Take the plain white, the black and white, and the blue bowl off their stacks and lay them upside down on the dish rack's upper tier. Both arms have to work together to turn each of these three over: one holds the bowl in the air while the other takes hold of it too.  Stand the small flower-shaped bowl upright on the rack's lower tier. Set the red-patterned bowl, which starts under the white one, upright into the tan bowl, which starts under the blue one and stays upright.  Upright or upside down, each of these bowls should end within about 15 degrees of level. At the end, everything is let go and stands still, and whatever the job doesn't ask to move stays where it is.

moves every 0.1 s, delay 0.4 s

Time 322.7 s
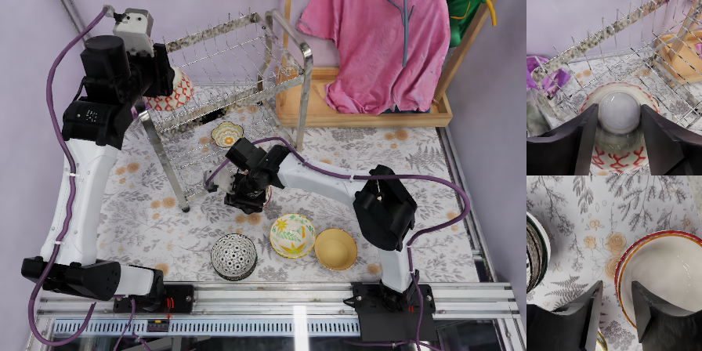C561 R484722350453588498500502600032 L444635391517529594598501482044

R502507500 L500506499
R502507499 L501506499
R502507499 L501507499
R501504499 L501507499
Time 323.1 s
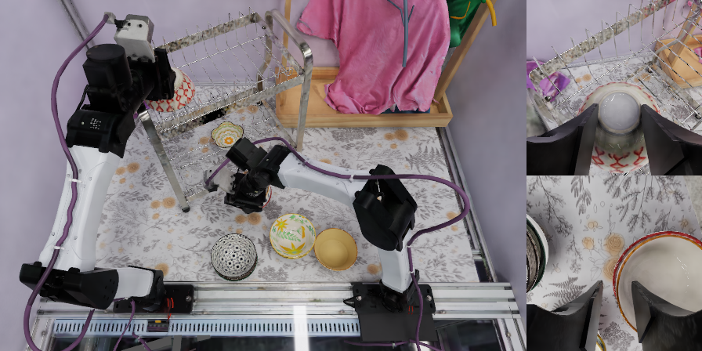C561 R484723351453588498500502600032 L444636391518525595598501481044

R500501500 L500507498
R500499500 L500507499
L501507499
L500507499
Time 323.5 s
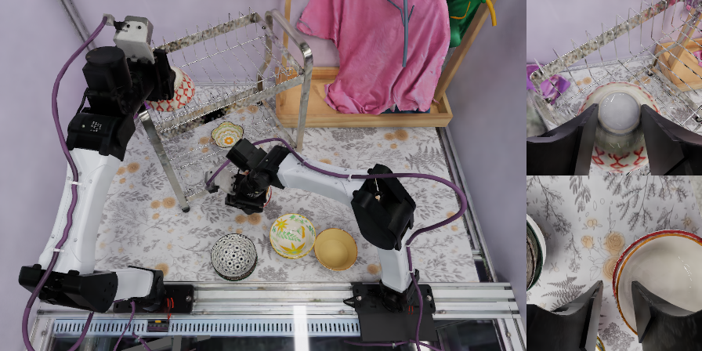C561 R485724351454589498500503600032 L444636391518523596598501481044

L500507499
L500507499
L500507498
L500507498
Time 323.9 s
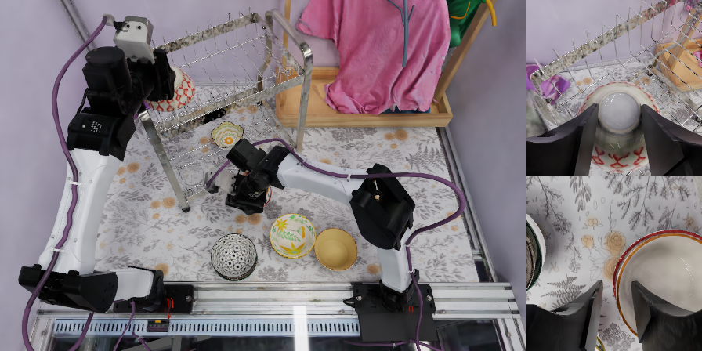C561 R485725351454589497500503600032 L444636391518523596598501481044

L500507499
R500499500500500500468 L500507499
R500498500500500500468 L500507499
R500499500500500500480 L500507499
L500506499
L500504499498500500514
R499498501 L500502499498500500513
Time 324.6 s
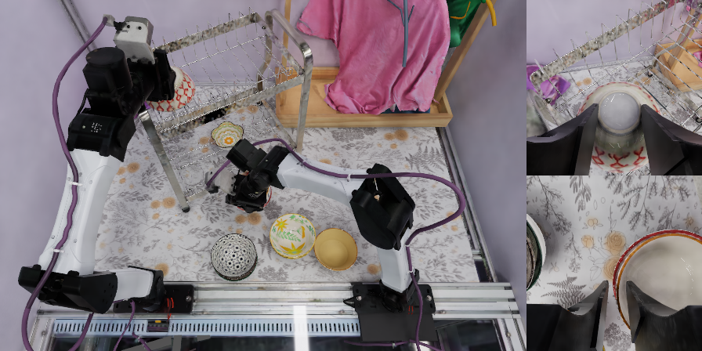C561 R485725351454589497500503600012 L444636391518523596598501481044

R499492501 L500501499498500500513
R499486501 L498501500
R499472501 L497494497497499501500
R498458502 L496486495497498501500
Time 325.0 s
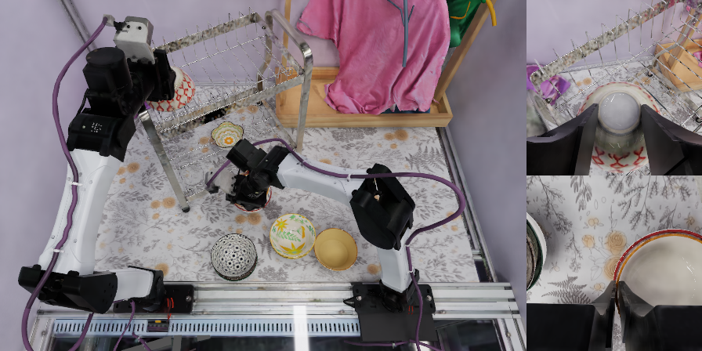C561 R485725351454589497500503600005 L444636391518522596598501481049

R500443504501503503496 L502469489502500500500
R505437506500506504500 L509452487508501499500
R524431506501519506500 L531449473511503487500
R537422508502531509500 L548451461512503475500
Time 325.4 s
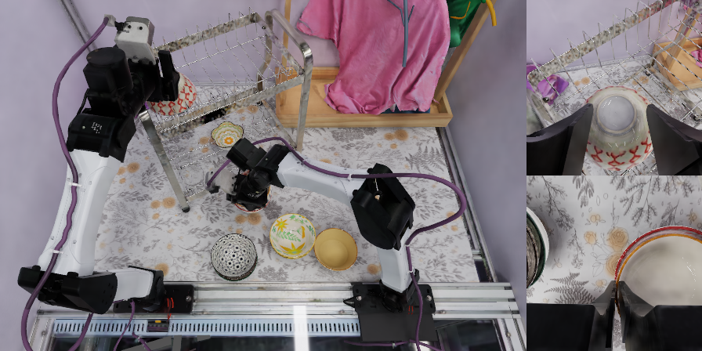C561 R485723350456589496500505600003 L445636390519524595598501481056

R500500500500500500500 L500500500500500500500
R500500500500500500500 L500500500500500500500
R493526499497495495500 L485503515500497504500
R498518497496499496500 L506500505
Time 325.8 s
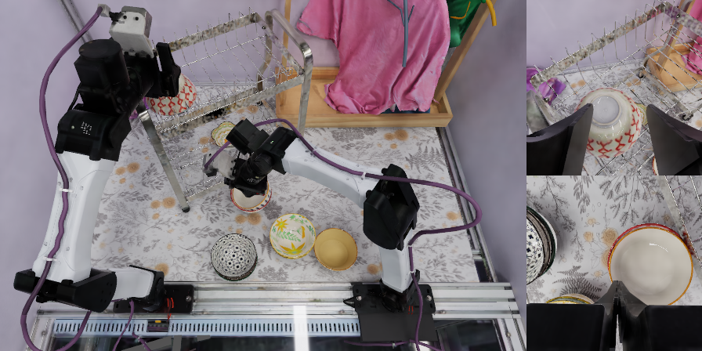C561 R486707354451587501507503600000 L450626384522521595597497478056

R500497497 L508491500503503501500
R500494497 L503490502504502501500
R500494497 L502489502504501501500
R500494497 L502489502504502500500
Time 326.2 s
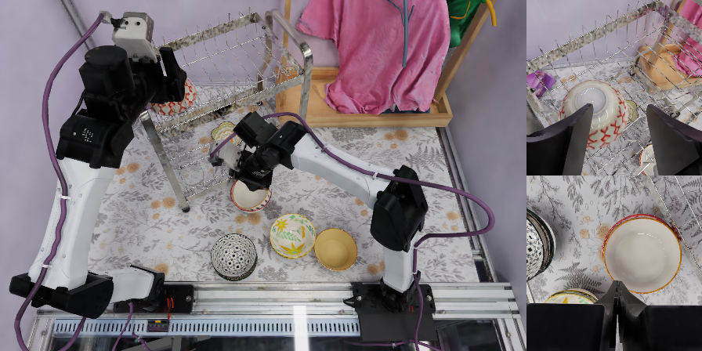C561 R487705355451587503512503599000 L452628382522522595598493479056

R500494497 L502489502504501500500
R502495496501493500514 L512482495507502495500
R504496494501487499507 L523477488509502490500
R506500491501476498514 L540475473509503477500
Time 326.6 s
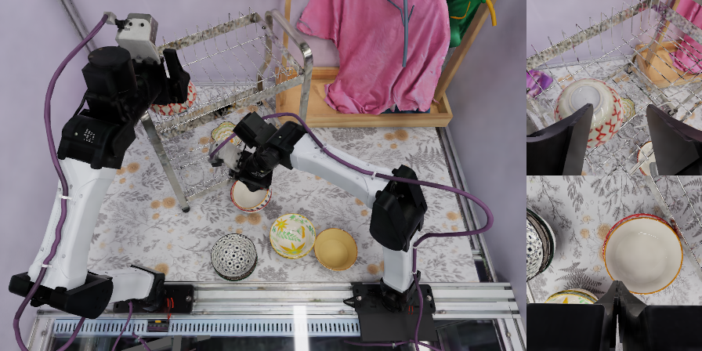C561 R487706355451587502512504599000 L453628382523523595597493478056

R507502490502467497505 L549476460507502464500
R506505490501461499519 L548485454501500453509
R505510490499458499513 L543490455496498447509
R504524493496463500515 L537499460489497444511
R502533494494468500507 L534505463485497444506
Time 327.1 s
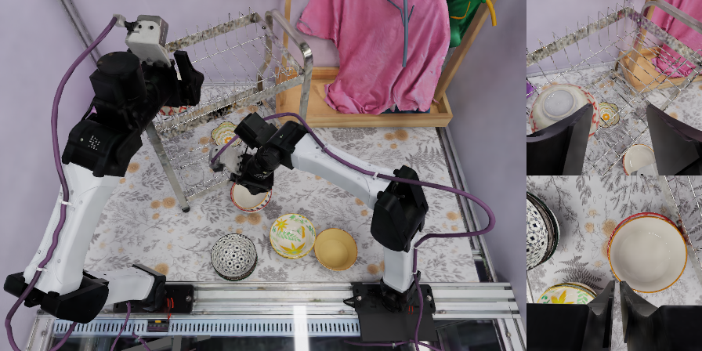C561 R489705353452587497498503600011 L463625377532516593594486470056

R500534494494479500505 L532510464481498444509
R498531494496487500500 L530511464480499444506
R498523495497494500500 L523509468479499448507
R499519496497497499500 L519507472480499452500
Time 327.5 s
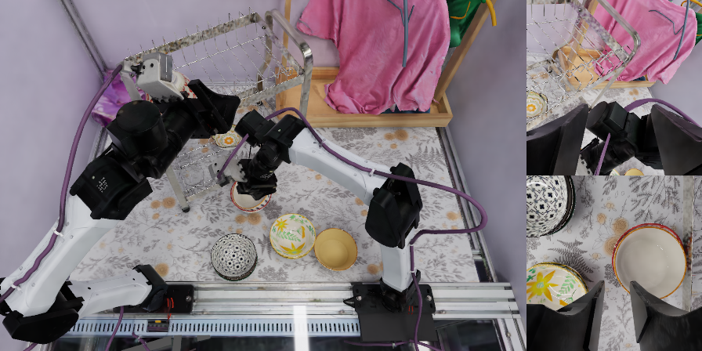C561 R490706351454587481463501593030 L480626359543505590577446466067

R499514498497498499500 L513504478482499459500
R498511498497499499500 L510505481483499464500
R499511498497499499500 L506505486486499471500
R499511498497500498500 L504504489488499476500
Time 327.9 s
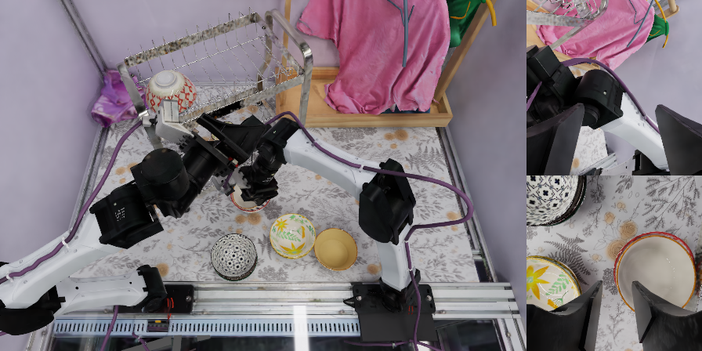C561 R490712350457586474452502587033 L492632345550502586543413477075

R500511498497500498500 L501502496492498484500
R501511498497500498500 L498501500494497490500
R501507499 L497501504497497494500
R501503499 L497504504498497497500
